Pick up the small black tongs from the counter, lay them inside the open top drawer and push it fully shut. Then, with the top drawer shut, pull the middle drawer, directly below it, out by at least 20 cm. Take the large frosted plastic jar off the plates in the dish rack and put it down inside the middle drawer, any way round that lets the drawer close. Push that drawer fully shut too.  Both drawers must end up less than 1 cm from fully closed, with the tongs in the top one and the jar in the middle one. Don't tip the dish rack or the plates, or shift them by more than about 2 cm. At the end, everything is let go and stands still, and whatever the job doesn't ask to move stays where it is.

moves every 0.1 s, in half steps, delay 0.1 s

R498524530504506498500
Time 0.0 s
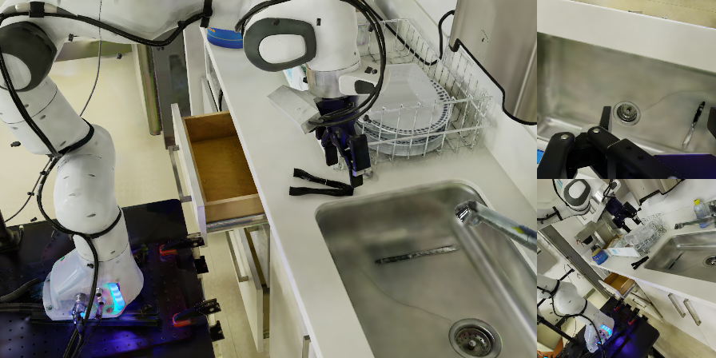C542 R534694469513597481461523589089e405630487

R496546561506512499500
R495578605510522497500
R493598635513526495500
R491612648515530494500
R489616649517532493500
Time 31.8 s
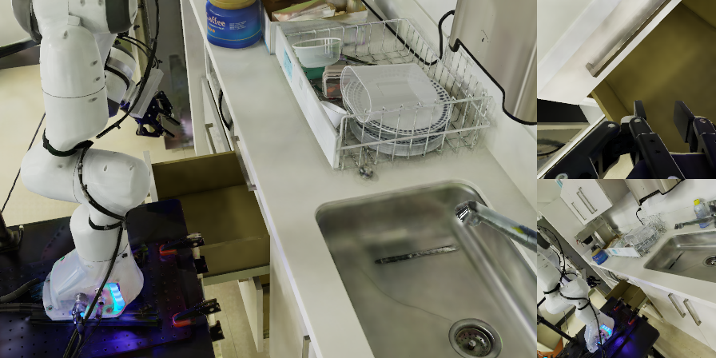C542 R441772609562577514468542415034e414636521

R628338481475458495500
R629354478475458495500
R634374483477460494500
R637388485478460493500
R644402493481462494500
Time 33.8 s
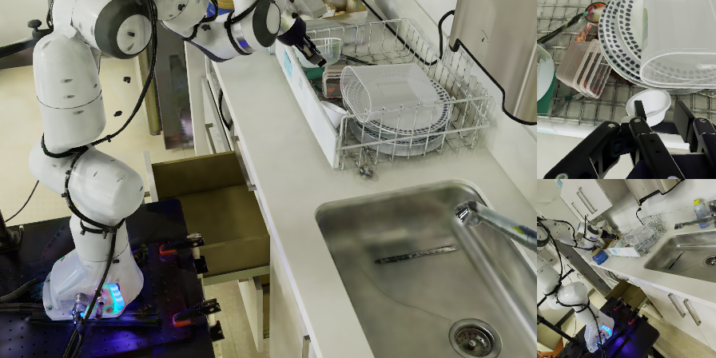C542 R533722612557577529535510407034e429634509

R501500511
R499502507
R502502504
R502502499
R503500496
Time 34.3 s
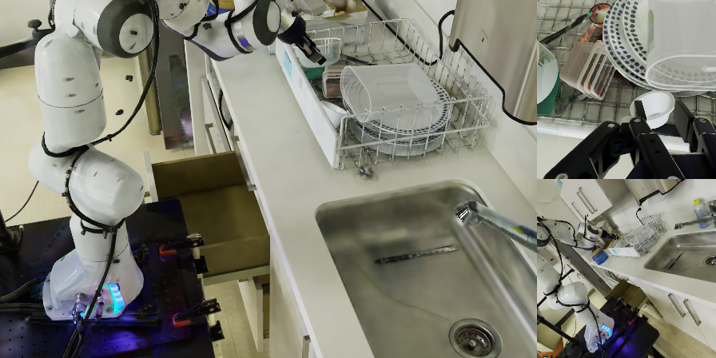C542 R533722614557577530536509407034e429634510

R500500496
R498500496
hold
hold
hold
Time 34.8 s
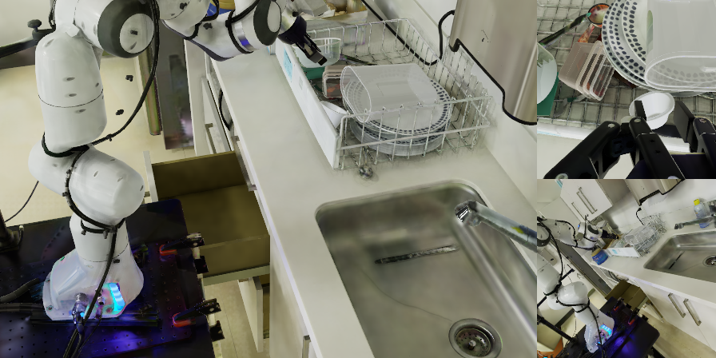C542 R534722613557577529536509407034e429634511

hold
hold
R521516509501500502512
R540532519501502502512
R563554532501500502509
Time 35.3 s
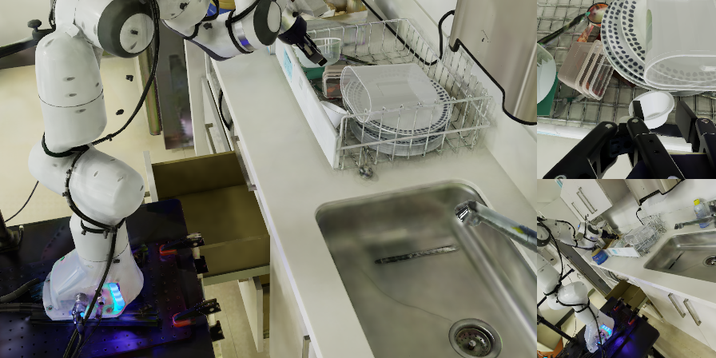C542 R535723613557577529534510407046e431635513

R578570544
R585580548500496500500
R583582549
R568568543
R555554539504496498500
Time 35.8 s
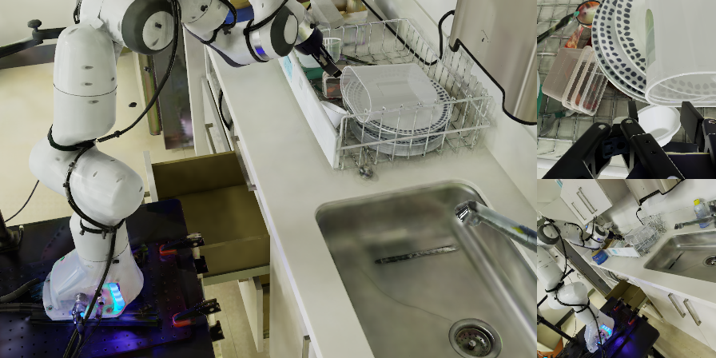C542 R545734618556579526532509406046e438641522

R543540534504496498500
R536532528505494497500
R526522523505494497500
R517514516504494500500
R513508511504494500500
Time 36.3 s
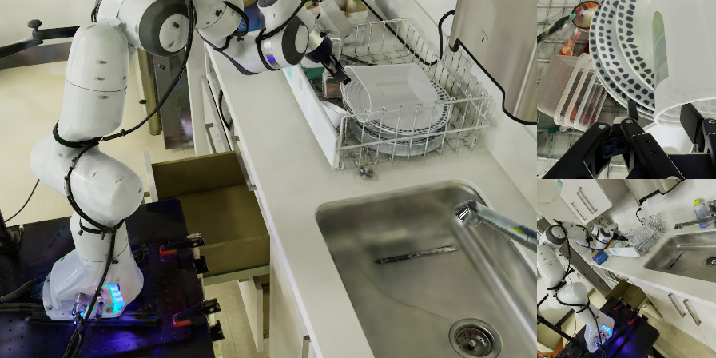C542 R551742621556578526532509406046e443646528

R510502510504494500500
R507502510504494498500
R506504508504496498500
R506506506
R505506504
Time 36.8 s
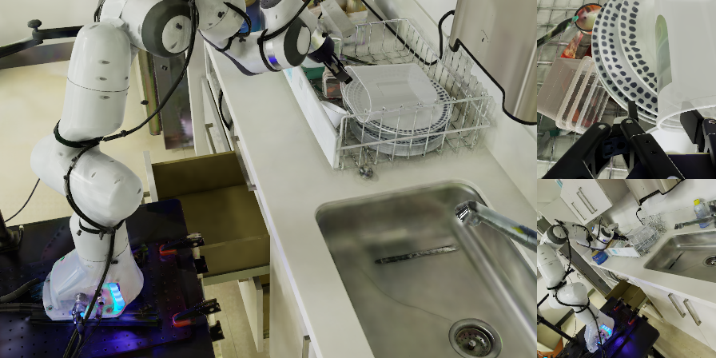C542 R552741622556578528533510406046e444647529

R502502504
hold
hold
hold
hold
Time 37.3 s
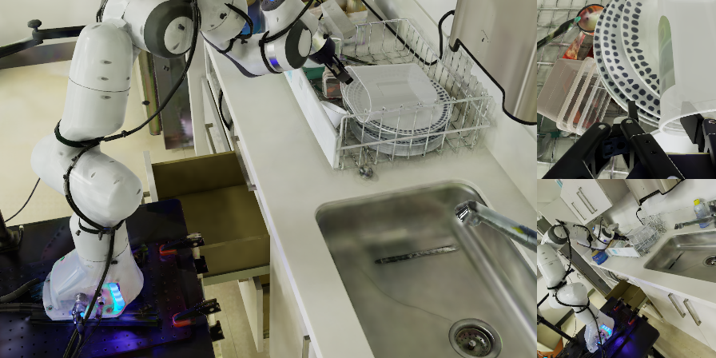C542 R552742623556577529534510407046e445647529

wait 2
R498500496498500501460
R498500496498500501460
R498500496498500501460
R498500496500500500468
R498500496500500500477
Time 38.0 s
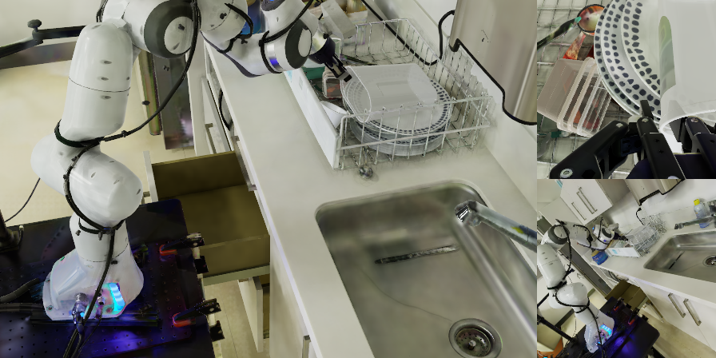C542 R552742623556577529534510407014e445647529

R498500496500500500487
R498500496500500500493
R498500496500500500493
R498500496500500500493
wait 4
R496474497
R495446496
R476402493498502501493
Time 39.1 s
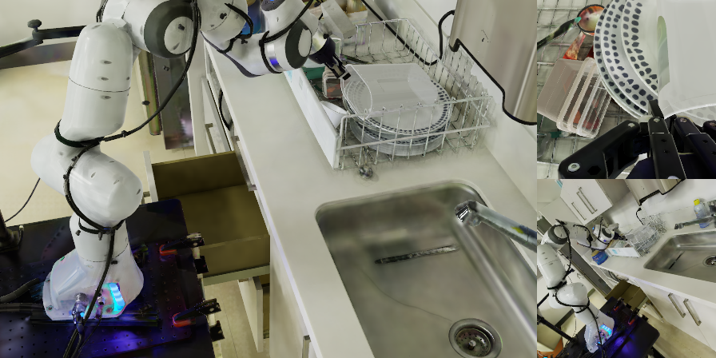C542 R552741623556577529534510407007e444647528

R456364490496504500493
R412360484491508500493
R372372478486512499493
R337408472484514500493
R321436467487516500493
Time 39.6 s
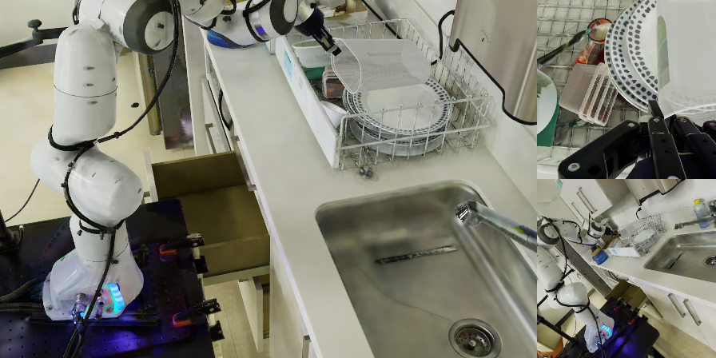C542 R539720622558578522531504405007e434639519

R316464465490514503493
R319480463493512504493
R324490463496508502493
R324496465499508503494
R327500466499506503494
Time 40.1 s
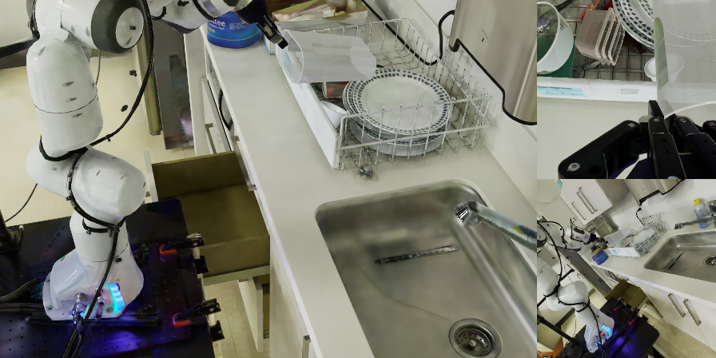C542 R507717620556581516527499404007e422632507

R328502467500506504494
R331510468499506507494
R332518470500506509494
R334530469499506514494
R337540472500506516494
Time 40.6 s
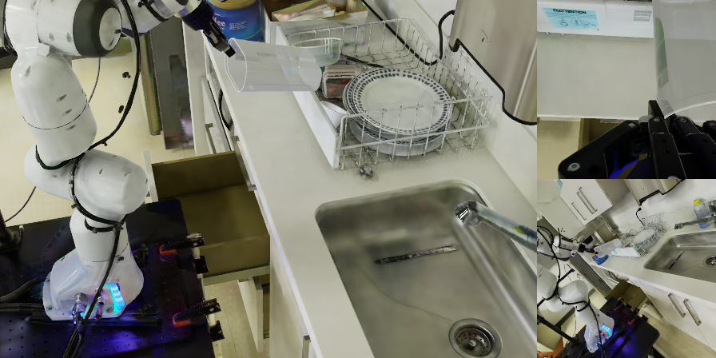C542 R471723616552585513527498404007e413630497

R340550472499506519494
R345558474498506522494
R349566477496506522494
R353570479497506524494
R365588486498506522494
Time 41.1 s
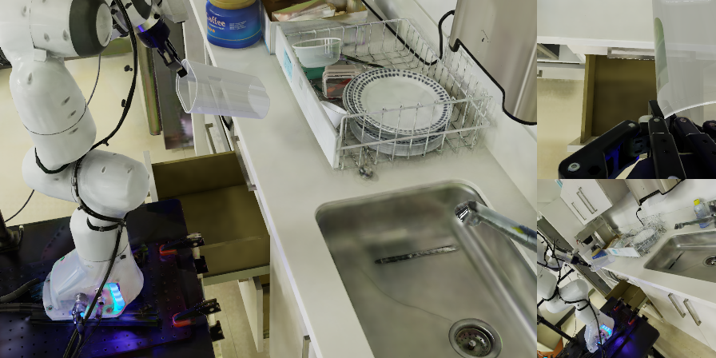C542 R443735612541591510528498404007e409630495

R378606497498506522494
R407620509501506518494
R429626520501506515494
R458588523501506511494
R479548525503506505494
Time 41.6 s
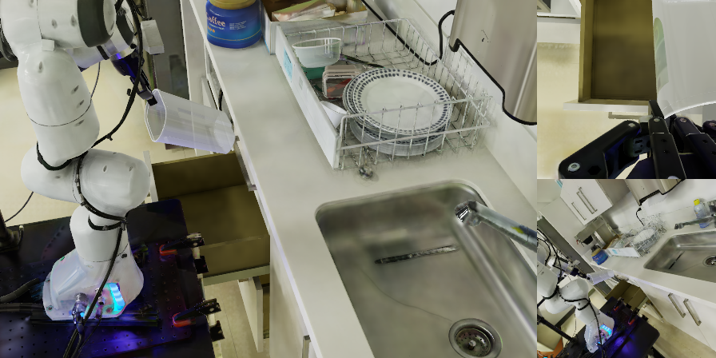C542 R423758608530595506527498404007e410631502

R491512525505504502494
R496492527506504499494
R499486528506504499494
R500486525506504499494
R498490522
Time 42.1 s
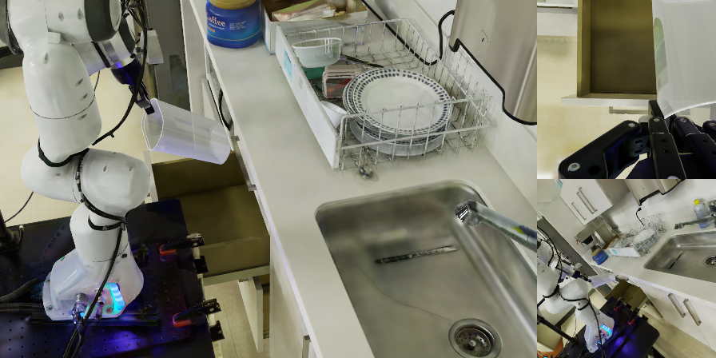C542 R422760609530595506526498403007e411632507

R499496514
R498500508
R497504504
R496504502
hold
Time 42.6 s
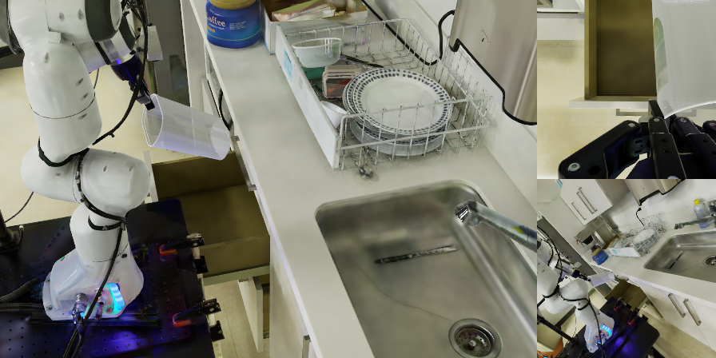C542 R422759611530595508524500403007e411632507

hold
hold
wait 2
R496532514
R490566528
R484604543499500503494
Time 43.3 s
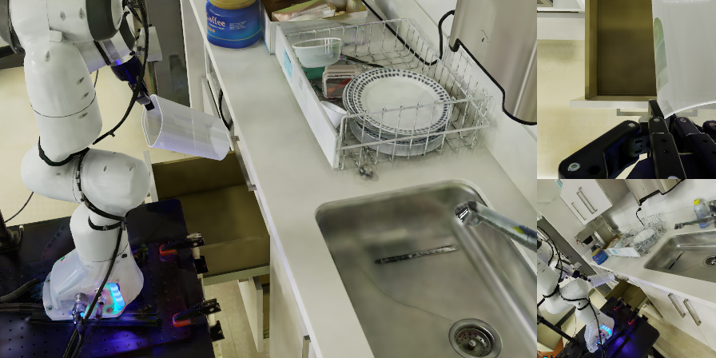C542 R422760612530595508525500403007e411633510

R479632554
R482646555497500506494
R488652554497500506494
R500654546497502506494
R509654538
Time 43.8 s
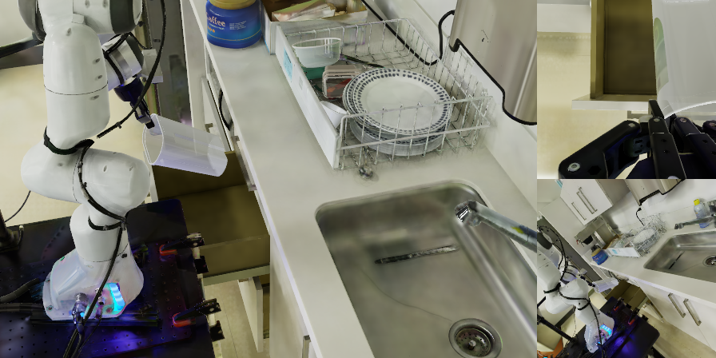C542 R419786620528596508526500403007e416642532

R519652531
R528650526
R542644523
R554640521501500497494
R572632520502500492494
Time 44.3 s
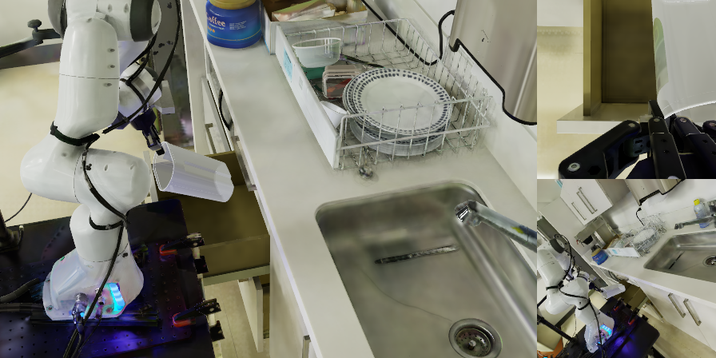C542 R424810622527596506525499403007e420656550

R583624519505500488494
R594614518506500481494
R601608519508500477494
R606598520510500472494
R610594523510500468494
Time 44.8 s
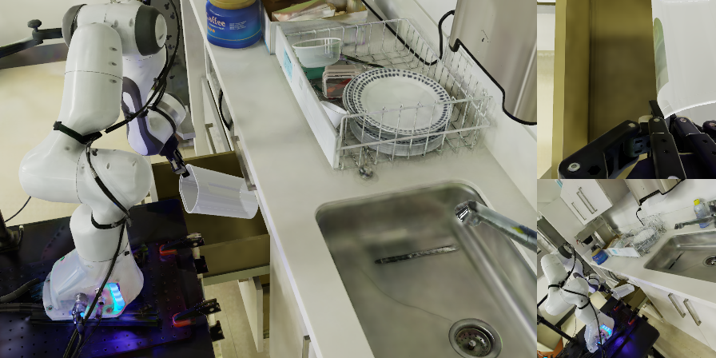C542 R441832623537592508525499403007e419674563

R616590526512500464494
R618588530513500461494
R619592531511500462494
R619596531511500465494
R605594530509500470494
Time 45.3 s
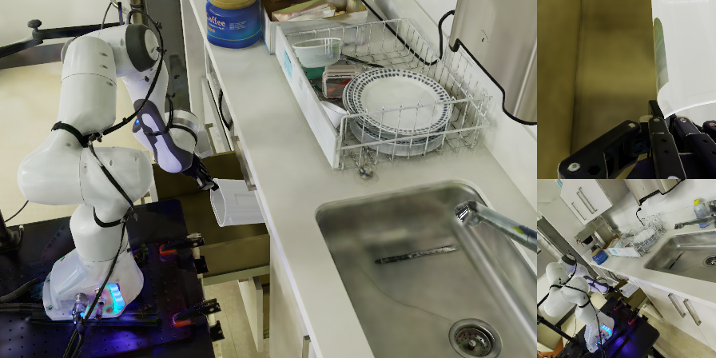C542 R462848626557581514525499403007e413694571

R593592530507500476494
R572576525507500483494
R557560522505500488494
R540538515502500492494
R530520509
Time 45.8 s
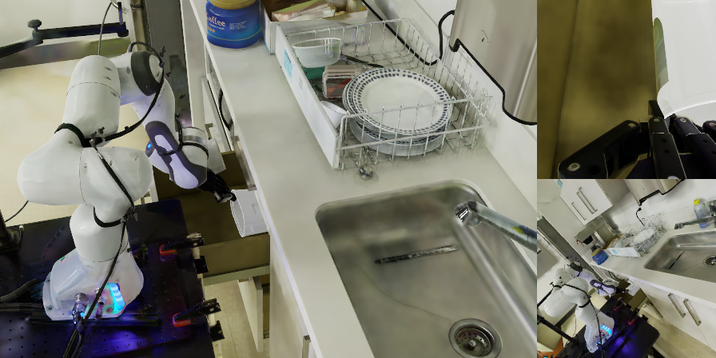C542 R475862630566573517526500403007e414713573

R522508502
R515504499
R514502492
R513502491
R510502493
